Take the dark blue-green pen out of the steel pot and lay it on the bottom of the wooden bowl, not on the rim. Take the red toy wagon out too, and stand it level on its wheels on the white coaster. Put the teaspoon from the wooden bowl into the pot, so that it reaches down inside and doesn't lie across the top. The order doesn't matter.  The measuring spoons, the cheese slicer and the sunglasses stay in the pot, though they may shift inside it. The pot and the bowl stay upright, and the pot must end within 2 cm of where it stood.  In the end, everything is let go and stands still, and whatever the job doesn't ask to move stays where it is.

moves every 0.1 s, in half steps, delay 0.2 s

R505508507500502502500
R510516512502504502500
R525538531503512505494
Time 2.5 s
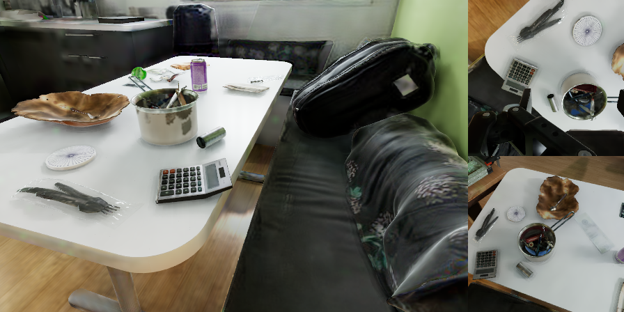C530 R416469356511599508444500583088e333407259

R536556547504520509494
R554586571506528513488
R569608590507536520493
R579626604506540521487
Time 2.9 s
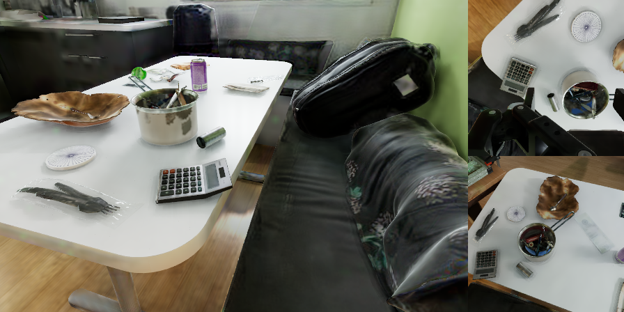C530 R420475361510599509449497586080e338405264

R585632613506544523493
R590630620504544525487
R591626624504546525493
R595626627504546525487
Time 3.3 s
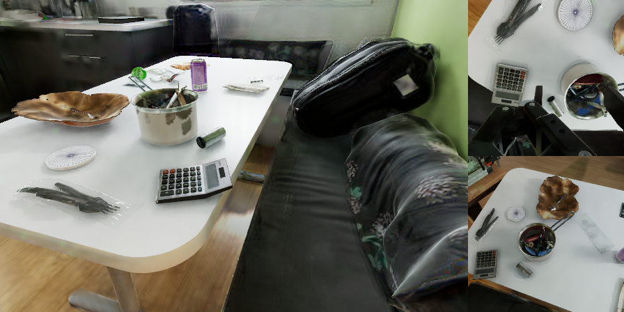C530 R430494374502599512467490594065e352401279

R594626629504546525492
R594626629502544525486
R594628629501544527492
R596628629501544527487
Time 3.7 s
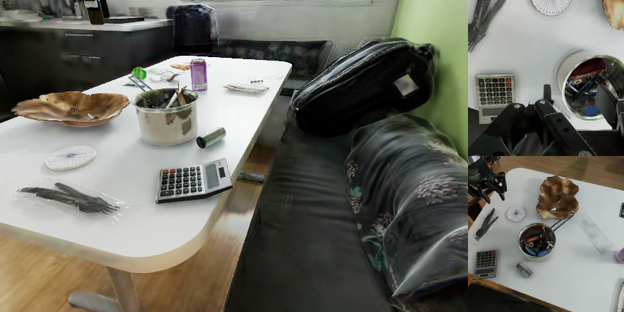C530 R442513390494599514489486598048e371404299

R598630632501544527493
R593622625500542524485
R588616618500540522490
R572590596498532520493
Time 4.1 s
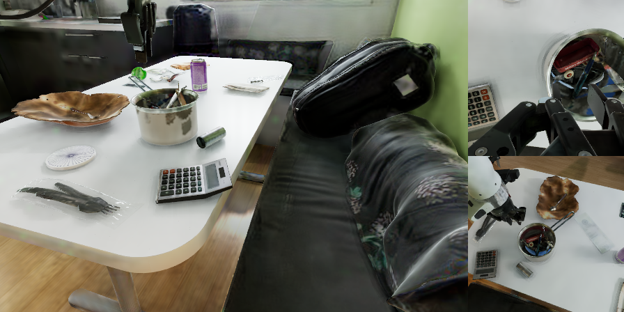C530 R454532406486598516510485598033e389415316

R555566575499526518500
R537536552499518514500
R524516535500512510500
R516504523499508508500
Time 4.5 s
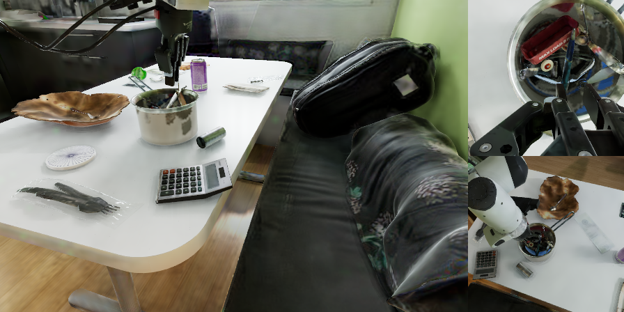C530 R462545417481597518524487596025e400428327

R511502518499508508500
R506500513499506508500
R502500509499506506500
R501500504499504506500
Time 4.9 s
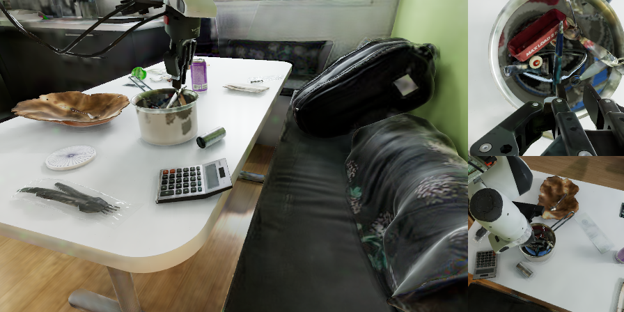C530 R464546420481596519526487596025e402432329

R500500502499504506500
R500498502499504506500
R500498502499504506500
R502498502499504504500
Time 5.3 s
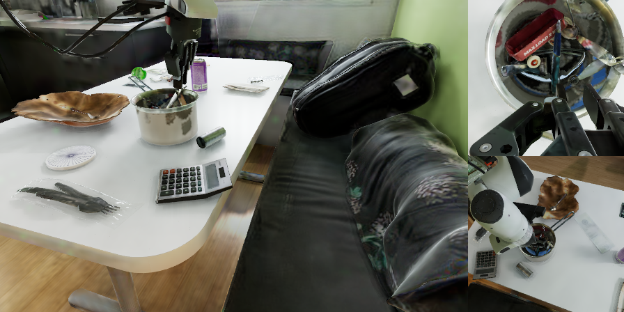C530 R464546420480596519527487595025e403433329

hold
hold
hold
hold
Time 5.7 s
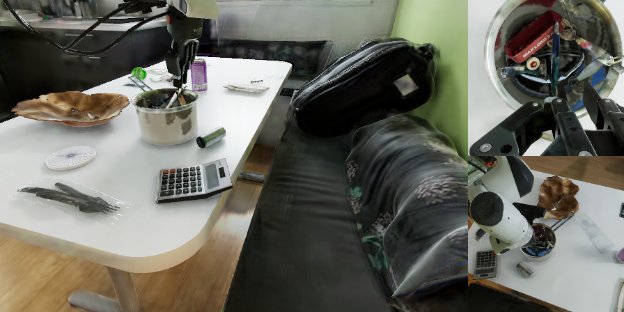C530 R464546420479596519529488595025e403433329

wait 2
R494518501500502498500
R489534502503506496500
R481566505503508494500
R474590509503506494500
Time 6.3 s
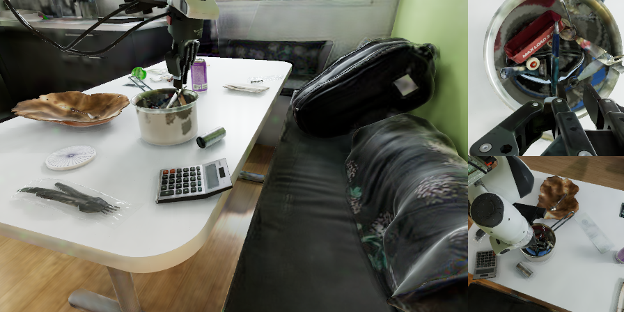C530 R464547420478596519530488595025e403434330

R470602511501504496500
R471600515
R477582514
R483564515
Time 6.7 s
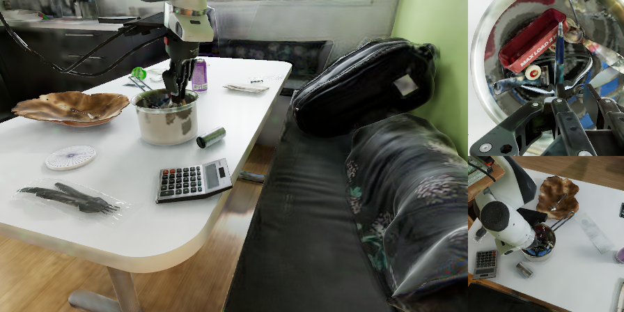C530 R461560422479596520532488594025e404438333

R487548514
R491538517
R491524515
R490514510502500498500
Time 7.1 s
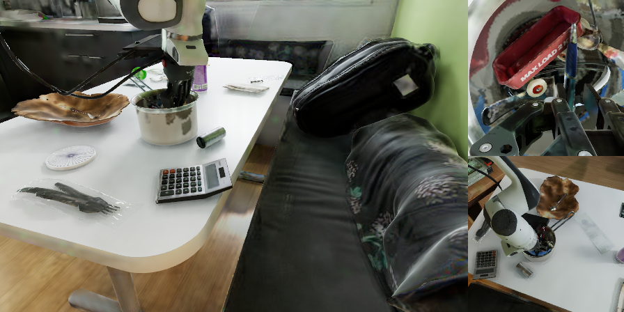C530 R459569422480596519532488594025e405442335

R490506508
R489502506502498500500
R491502506
R491502506
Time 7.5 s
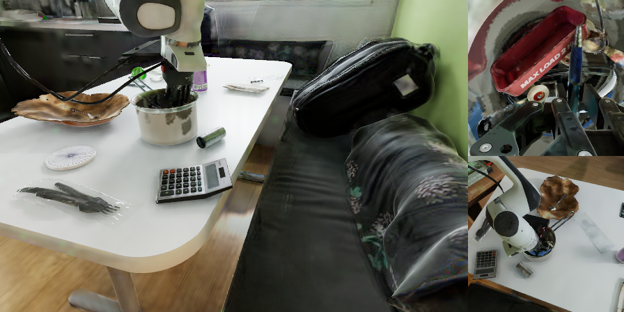C530 R457571422479596519532489594025e405443336

R491502504
R493500505
R493500505
R493500505
R495500503
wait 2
R503500496
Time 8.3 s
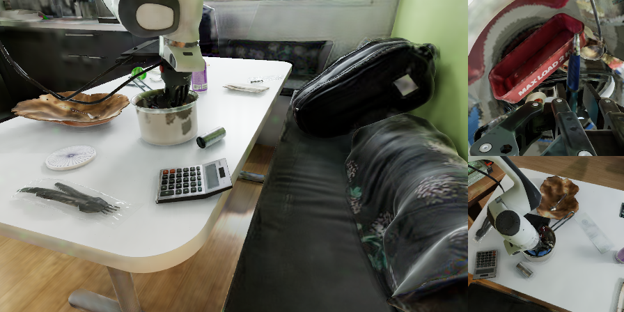C530 R456571423479596519531488594025e405444336

R503500496
R501500496
R499500496
hold
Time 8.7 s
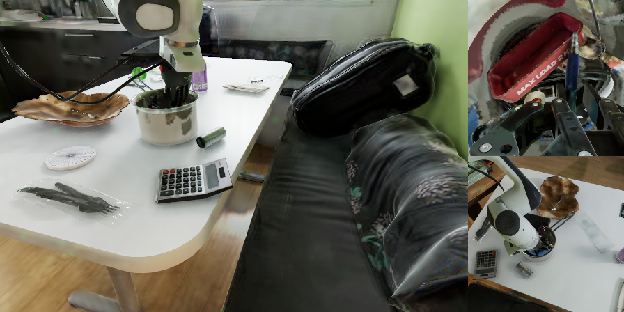C530 R457571423479596519532488594025e405444336

hold
hold
hold
hold
